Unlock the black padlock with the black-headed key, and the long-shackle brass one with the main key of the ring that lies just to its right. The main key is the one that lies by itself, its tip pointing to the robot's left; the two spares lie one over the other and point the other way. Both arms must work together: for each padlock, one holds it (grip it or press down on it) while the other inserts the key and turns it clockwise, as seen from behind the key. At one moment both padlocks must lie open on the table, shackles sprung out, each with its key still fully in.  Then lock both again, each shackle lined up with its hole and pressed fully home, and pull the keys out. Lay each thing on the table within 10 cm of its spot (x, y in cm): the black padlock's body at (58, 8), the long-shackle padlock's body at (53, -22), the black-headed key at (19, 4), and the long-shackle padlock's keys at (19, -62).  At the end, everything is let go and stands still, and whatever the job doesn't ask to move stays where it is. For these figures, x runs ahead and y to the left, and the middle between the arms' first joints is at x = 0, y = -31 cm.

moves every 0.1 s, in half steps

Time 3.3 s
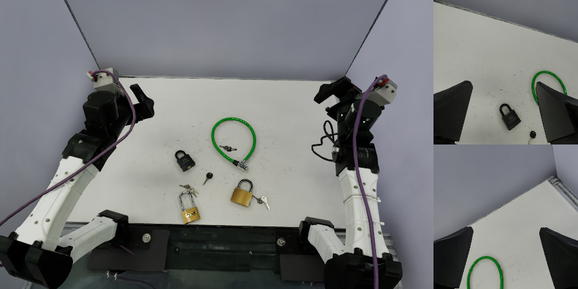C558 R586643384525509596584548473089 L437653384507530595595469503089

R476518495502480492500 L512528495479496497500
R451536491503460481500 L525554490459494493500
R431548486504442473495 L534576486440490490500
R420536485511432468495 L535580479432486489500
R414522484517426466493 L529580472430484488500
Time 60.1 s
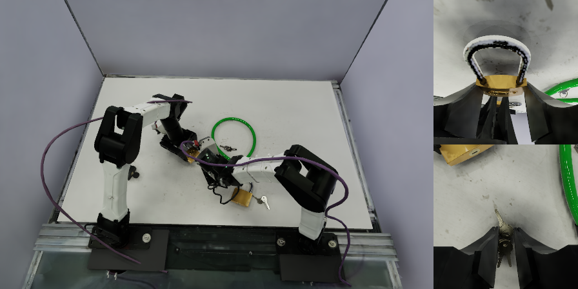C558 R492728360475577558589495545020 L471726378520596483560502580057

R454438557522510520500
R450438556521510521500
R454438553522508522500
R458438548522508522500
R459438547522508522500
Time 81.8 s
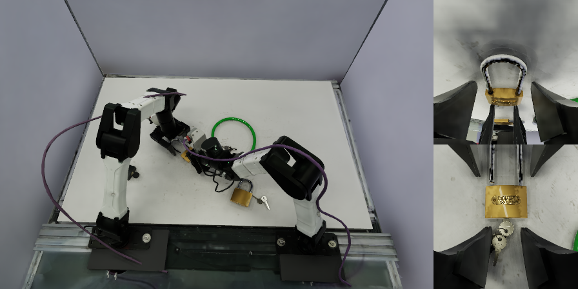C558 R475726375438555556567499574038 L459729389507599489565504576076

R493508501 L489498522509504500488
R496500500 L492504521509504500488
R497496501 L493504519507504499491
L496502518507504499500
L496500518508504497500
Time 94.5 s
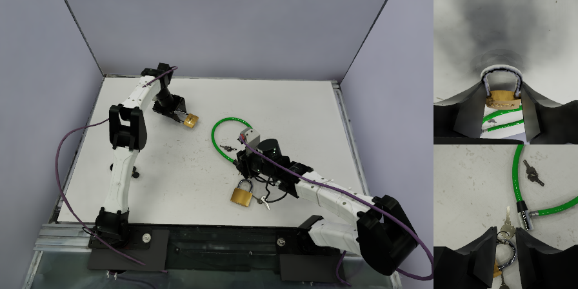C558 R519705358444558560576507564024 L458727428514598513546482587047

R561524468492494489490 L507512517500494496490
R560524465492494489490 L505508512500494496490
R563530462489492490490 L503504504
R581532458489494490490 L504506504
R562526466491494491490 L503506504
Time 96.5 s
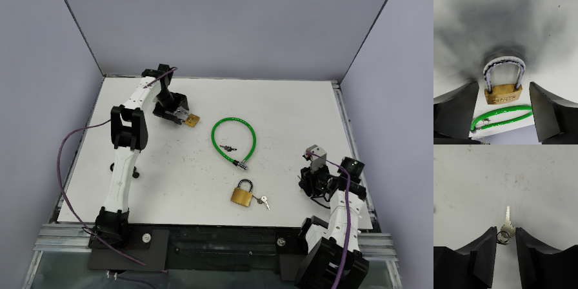C558 R573715346464568564587499550024 L459728428518598511542483589072

R469536518505484509490 L472402457504502506500
R465538521505486509490 L469388454507502504500
R468540520502490510490 L452394456510502503500
R473540522500494509490 L435420455509502504500
R472552515496496509490 L423452448504502504500
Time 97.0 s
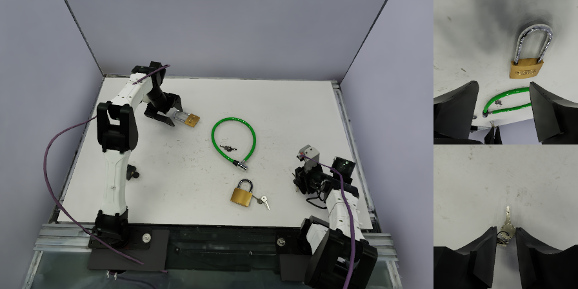C558 R570719352460564565583496555024 L453717416517598507541487590072

R478544505494498508514 L420468449504502504500
R484534496492500507500 L423468453506502505500
R492510503498500504496 L426464455509504504500
R490504502498498504488 L449460477513506504500
R489508495496498504513 L448462474512506504500
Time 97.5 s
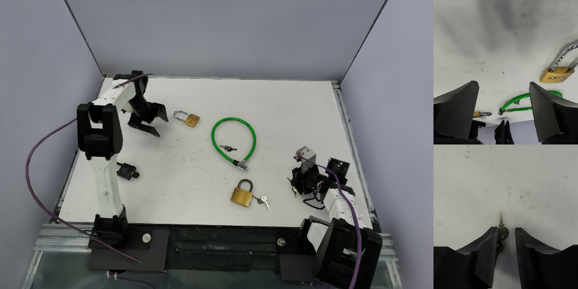C558 R569724352460565565584497555026 L440717404515599503538491592072

R487510491493496505523 L444466470511506505500
R489512490493498505517 L431472450505506507500
R489510490493498505500 L444470468506504505500
R494480490496498504500 L441468471508504506505
R496450489 L439472465508506506505
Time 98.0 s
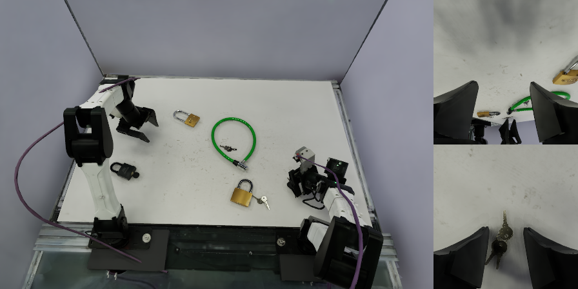C558 R568725351458566562584501555046 L431716396515599502538493592074

R501422489 L429476445504506506500
R503424499 L443472463505504507500
R482432496501494503500 L441472466505506507500
R462444486497492505500 L442476460503508508500
R448434488497490505500 L430480443501506507500
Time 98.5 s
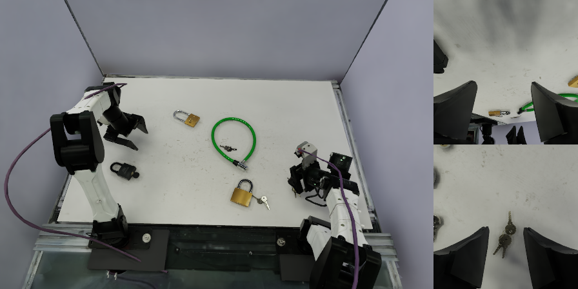C558 R565714350456565562582501557046 L421715387514599500537495593076

R464440496 L441478457501504507500
R455460500499498502500 L439476456503506508500
R443484498497500501500 L441476453501508507500
R421490501499496502500 L432480435498506508500
R447490507 L442480451498506508500
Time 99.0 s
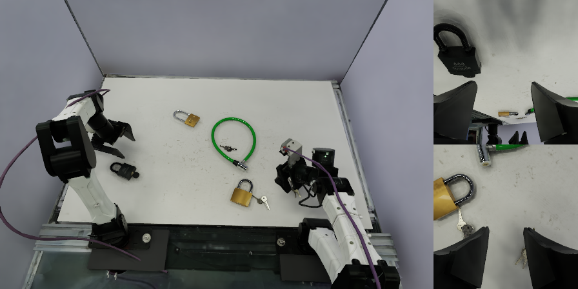C558 R551708348448565556574502567046 L409715378513599499535497594076

R455496514502508501500 L441480448498506508500
R453496519504508500500 L443484445496508507500
R429496518504502500500 L434486431495508506500
R448496519506504501500 L444484446496506507500
R452494525506508501500 L464500464496508507500
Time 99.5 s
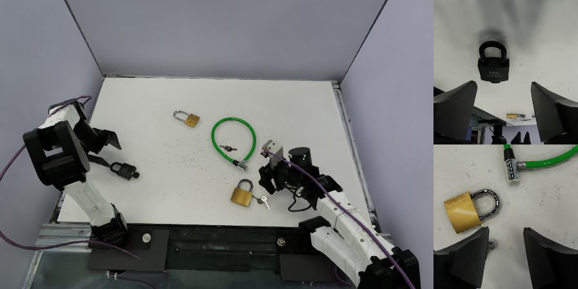C558 R538709347445565552571504571046 L399715369512599497533499594076

R448492528508510502500 L484518479499510506500
R425488525510502503500 L488536483500510504500
R443484525512504504500 L487528491502508505500
R444478532513506504500 L486512502504508506500
R437468538516506508500 L485502508504506506500
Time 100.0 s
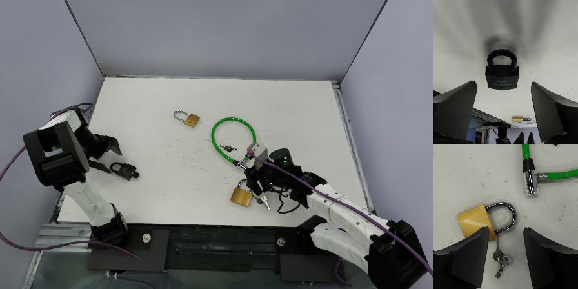C558 R526712347444567549568504573046 L399720366512599496535500594076

R415468536514502507500 L487498505502506505500
R430462537516502508500 L488498501500506504500
R426452546519504512500 L489498499500506504500
R421450546519502512500 L489498499
R404454542517498511500 L491496500
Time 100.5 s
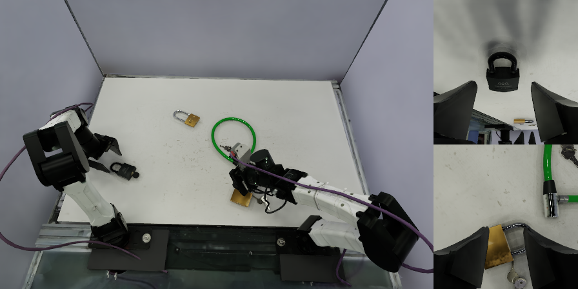C558 R513714347442567546564504577046 L398720366510599496537500593076

R421456537517500511500 L493496501
R423456538516502512500 L496496503
R418456540516502512500 L498496504
R398456539516498512500 L498496504
R419458533514498512500 L500496504
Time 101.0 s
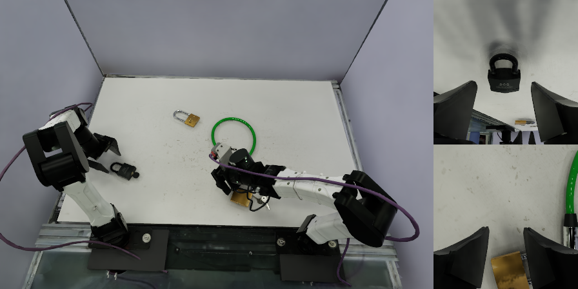C558 R499714348439566543559503580046 L397720366509599496538500592076

R421458534516500512496 L501498503
R416456534516500512500 L502498501
R396458534514496512500
R416460530513498511500
R420460532512498512500
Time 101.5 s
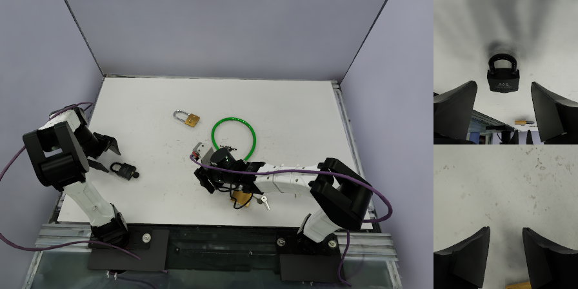C558 R485713349435565540555503584043 L397720366509600496538500592076

R415462532513498513500
R396464529513496513500
R418464526513498511500
R418462526513498511500
R414460529512498512500
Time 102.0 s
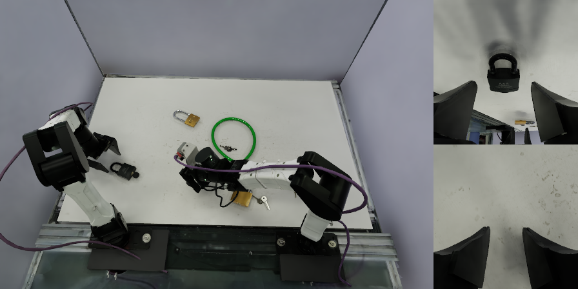C558 R472713349432563538550503586043 L397720366509600496538500592076

R395462531512496512500
R419470525511498510500
R421470524511496510500
R417466524511496510500
R398464525511494510500
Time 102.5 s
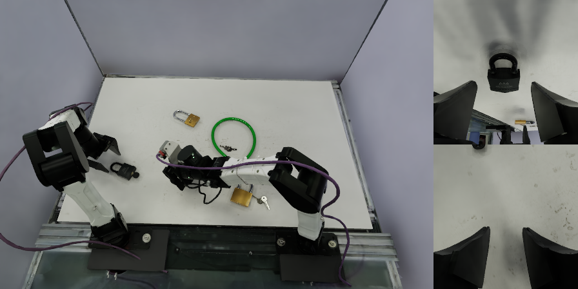C558 R456713351428560536546503589043 L397720366509599496538500592076

R421468519509496509500
R426476515508494506500
R426478515507494504500
R403476519509490504500
R427478513507492504500
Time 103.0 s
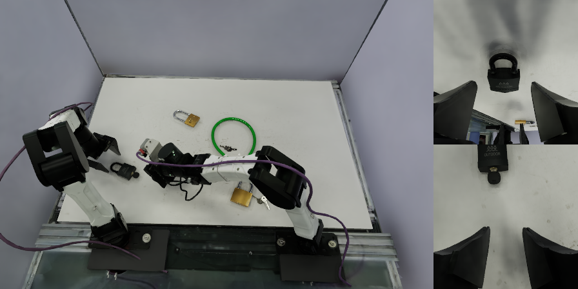C558 R441712353425557533542503591043 L397720366509599496538500592076

R432490511508492502500
R432500516506492501500
R426498519507492504500
R436510517507492504500
R453516515506494501500
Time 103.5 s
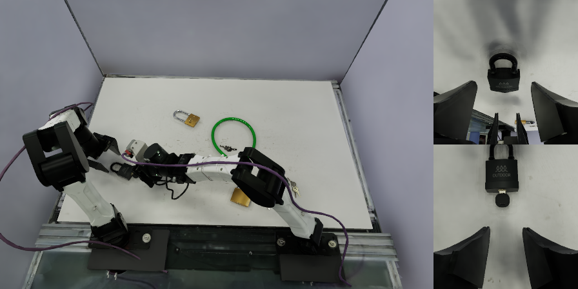C558 R430717354424557531540502592043 L397720366509599496538500592076

R456512516507496504500
R463498515507496504500
R469494514507496504500
R471486514508496506500
R470486516508496506500
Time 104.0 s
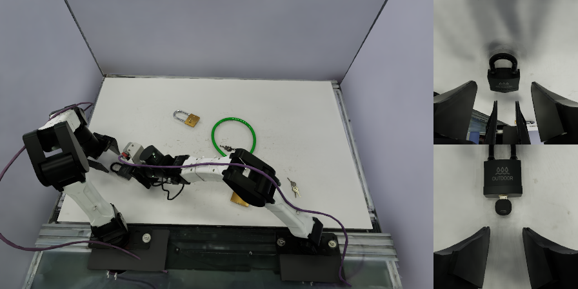C558 R426722355425558531539502592043 L397720366509599496538500593076

R472490515508496506500
R471490514508496506500
R471486514508498506500
R468482515510498507500
R471478514509498509500
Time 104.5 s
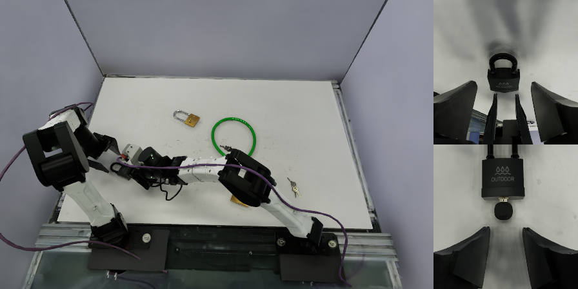C558 R424726356425559530539502592043 L397720366509599496538500593076

R475474514510498507500
R479472514510498507500
R479468514509498509500
R479468514509498509500
R479470514509498509500
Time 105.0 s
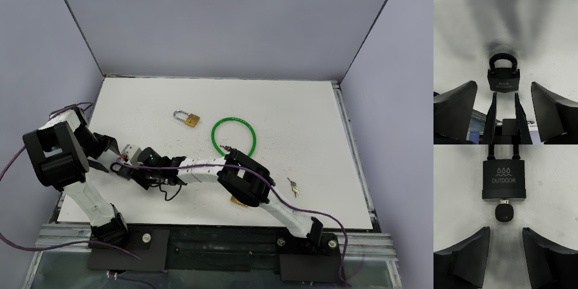C558 R423725356425558530538502592043 L397720366509599496538500593076

R482472513508498506500
R488480510506498505500
R495492506
R501502503
R504504502
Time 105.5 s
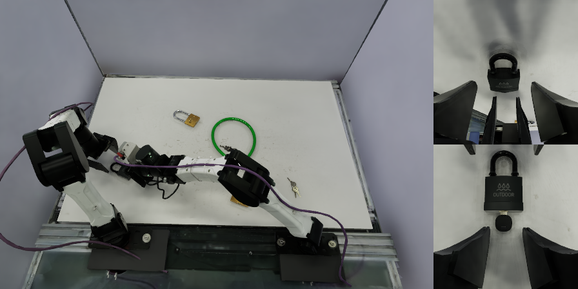C558 R421722357422555531537500593043 L397720366509599496538500593076

R504504502
R504504502
R502504501
R503504499
R501504498
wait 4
R489506499 L498516499
R480508499 L498530499
R478508500 L498534499
R487504500 L500542496
R496502496 L502544492
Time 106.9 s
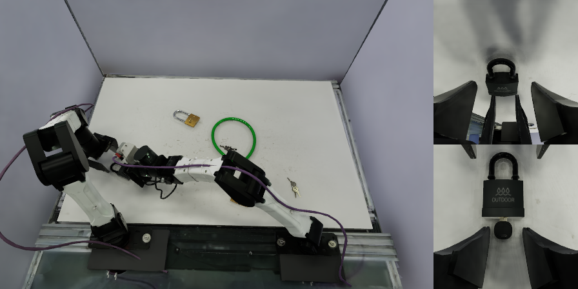C558 R418724358422555531537500593043 L397722367509600497538499593076

R496500494 L502544492
R496500496 L502540492
R496502496 L501538494
R496500496 L502538492496502498492
R496496496 L502538492496502498492
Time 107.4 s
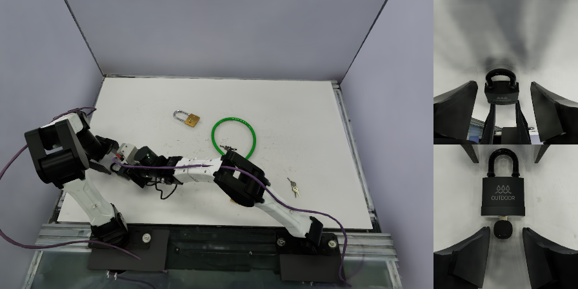C558 R419726358423555531537500593043 L397726367509600497538499593072

R496492496 L503532490496502498489
R496490496 L503526490496502498495
R496490496 L503520490
R496492496 L503518490
R496492496 L504518488
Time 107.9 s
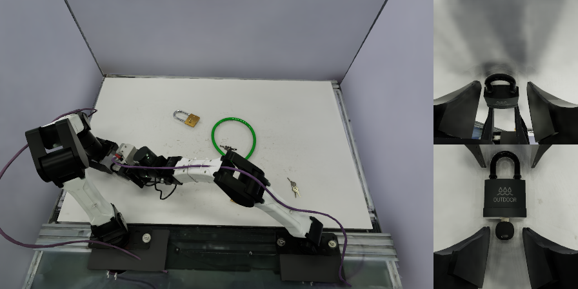C558 R418725358422555531537500593043 L397727367509600497538499593065

R499496497 L504518488
L504516488
L502510492
L499504497
hold
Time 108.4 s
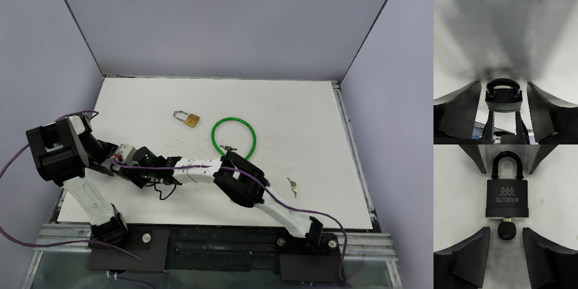C558 R418725357422555531537500593043 L397729366509599496538500592065

hold
R501498503500502500492 L498500499500500500492
R501498503500502500492 L498500499500500500492
R501498503500500500484 L498500499500500500484
R501498503500500500484 L499500497500500500484
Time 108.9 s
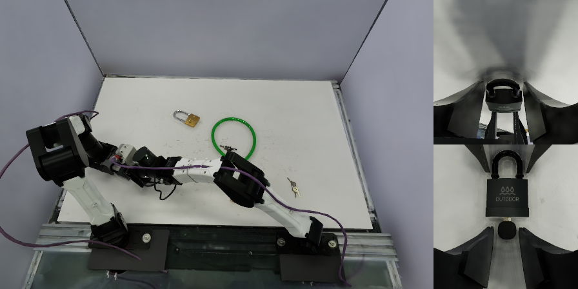C558 R418725357423556530537500593029 L397730366509599496539500592050

R499498502500500500484 L498500499500500500484
R499496502500500500485 L500500500500500500484
R499498502500500500492 L499500497499500502484
R499498502502500501492 L499500497499500502492
R499498502502500501492 L499500497499500502492
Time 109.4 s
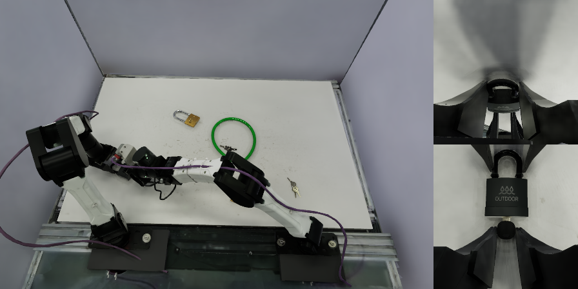C558 R418725357423556530537500593024 L397730366510599496539500592042

L499500497499500502492
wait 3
R492494503503500504490 L519496489497500496490
R484490505504500506490 L537494483496500494490
R484490505504500506490 L537494483495500493490
R480486508505500509490 L546492476492498489490
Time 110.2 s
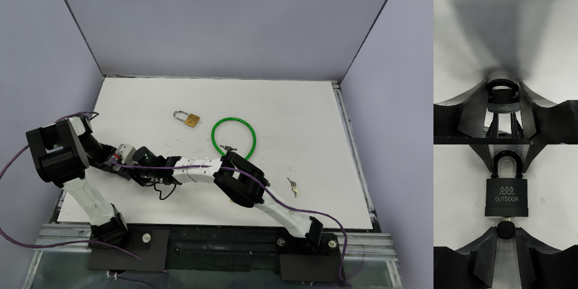C558 R418725357423556530537500593024 L398730366509600498539499592042

R475484510505500512490 L556490472489498486490
R474484512505500512490 L557490470489498486490
R475484510505500512490 L552488472487498487490
R475484510505500512490 L552488472483498485490
R475484510506500514490 L552488472480498486490
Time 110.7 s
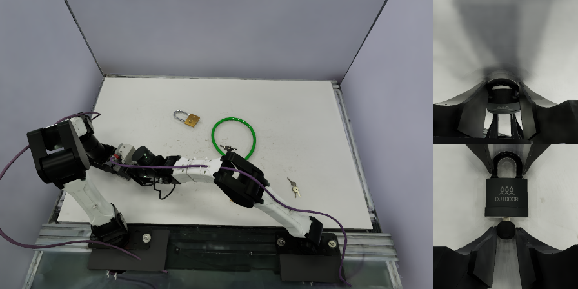C558 R418725357424557530537500593024 L398730366506600498538500592042

R475484510506500514490 L552488472478498485490
R475484510506500514490 L552488472478498485490
R475484510506500514490 L552488472477498484490
R471482513506500514490 L557486470478498480490
R469480514507500517490 L561486468478498478490
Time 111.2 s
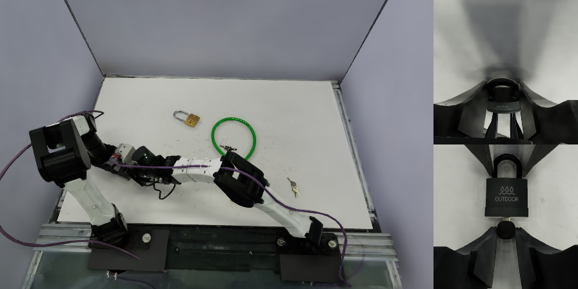C558 R418725357424557530537500593024 L399729365504600495538504592042

R467480513507500517490 L561486468480498477490
R467478513507500517490 L569484465479498474490
R464476514508500520490 L572484462480498472490
R464476514508500520490 L578482460478498471490
R463474515508500520490 L583482458479498470490
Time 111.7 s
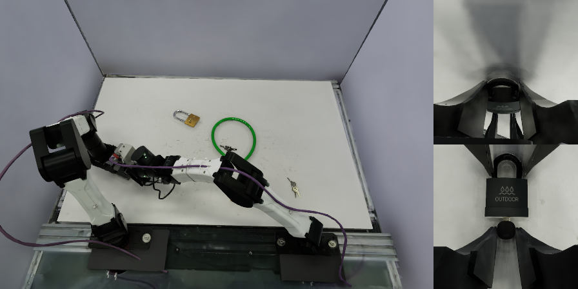C558 R417725357424557530537500593024 L398729366502600494538504592042

R461474516508500520490 L587482456478496467490
R461474516510500521490 L587482456478496467490
R461474516509500522490 L587482456478496467490
R461474516509500522490 L587482456478496467490
R462474514509500522490 L587482456478496467490
R461472516509500522490 L587480456479496465490
R461474516509500522490 L587482456479496465490
R462474514509500522490 L587482456479498465490
R461474516509500522490 L587482456479498465490
R461474516509500522490 L587482456479498465490
R462474514509500522490 L587482456479496465490
R467478513508500520490 L572484462482498469490
R475482510507500517490 L558488468487498471490
R481484506506500514490 L544492475490498475490
R487490503505500512490 L529494481495498478490
R493492501505500509490 L518496487499500479490
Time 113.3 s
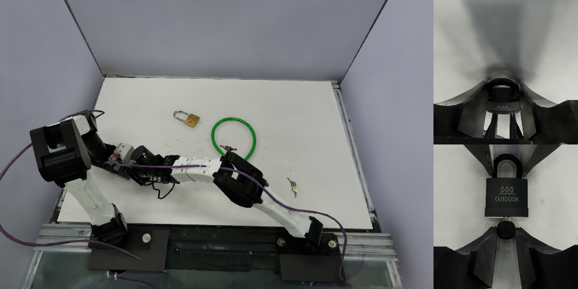C558 R417725357424558530537500593024 L398729366502600494538504592042

R500496500503500508490 L511500492502500483490
R504494497502500505490 L502496496502500487490
R509494495500500500490 L495492502504502493490
R515492492 L487488505504502497490
R520490492498500495490 L479482510503502499490
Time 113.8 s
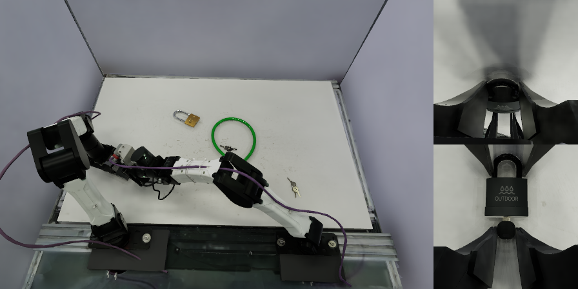C558 R417725357423556530536500593024 L397729365505600496538502593042

R525490490498500495490 L470480516504502502490
R530488488497500492490 L463476522504502504490
R535488488497500492490 L459476529504502504490
R535488488496502494490 L462480528
R534490490496502494490 L462484528
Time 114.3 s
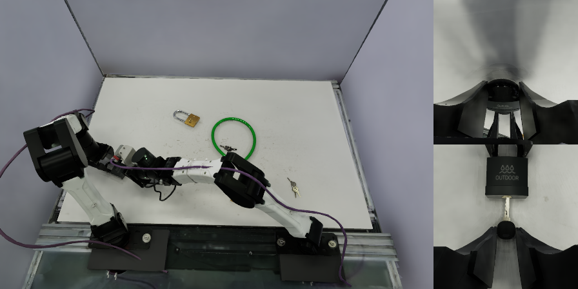C558 R419725355424557529536500593024 L392728367503600496538502593042

R529490492 L472486524
R522484495 L481486520
R521480495 L486484520504502497490
R521476495 L482484522504502496490
R521474495 L481484524504502496490
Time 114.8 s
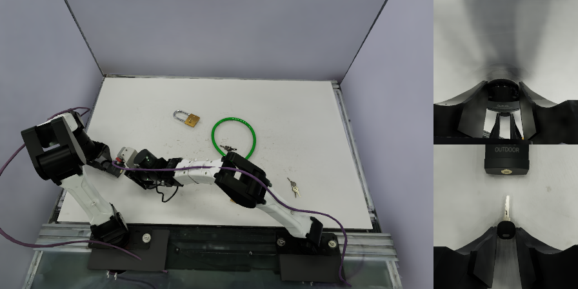C558 R421727354425560529536500593024 L387728368502600496538503592042

R520472496 L485484522
R517472497 L491484518
R512472499 L497484514
R509472500 L500484513
R509472500 L503484513
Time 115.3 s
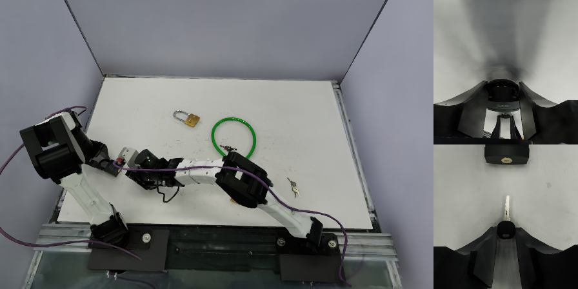C558 R422727354425560529536500593024 L386728369502600496539503592042

R509472500 L502484514
R506474501 L502486514
R504480502 L500488513
R503494504 L503492508
R504508502 L505496503
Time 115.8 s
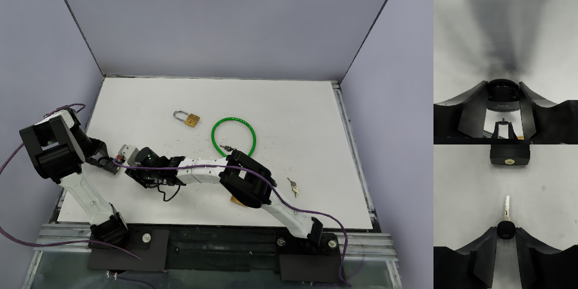C558 R423722354424558529536501593024 L385727371502600498539501592042

R504512502 L504500500
R503510504 L502500501
R501506503
R501506503
R499506502
R499506502
R500506500
R500506500
R500506500
R500506500
R500506500
R500506500
R500506500
R500506500
R500506500
R500506500
R498506481502500501490 L502488528
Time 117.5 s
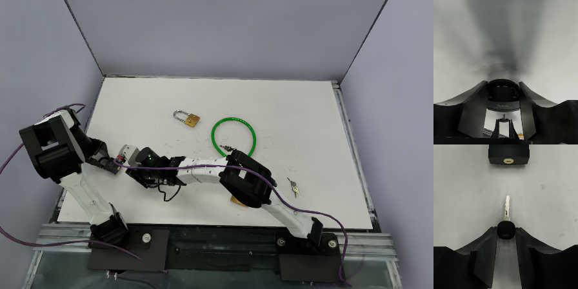C558 R423722354424558530537501593024 L386726371504600498539501592042

R494506463504500506490 L504476555502498501490
R494506459504500506490 L507474557
R494504463502498505490 L515484563503494499490
R486488469503498508490 L522494564504490497490
R486486479505498509490 L522500573504488496490
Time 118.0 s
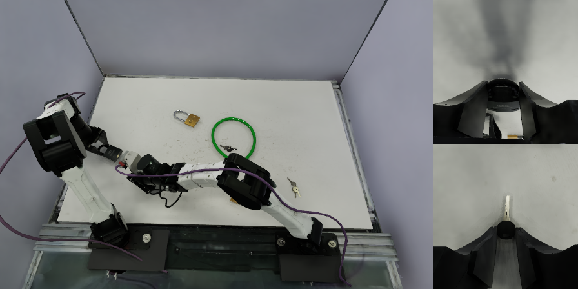C558 R423727351424557531538500593024 L384723384502600503538497592042

R492494485504500506490 L525500584508486493490
R495498484 L528498588511486492490
R493500483 L528498588511486492490
R495500482499498502508 L527498589511484492490
R495498482 L526498591511484492490
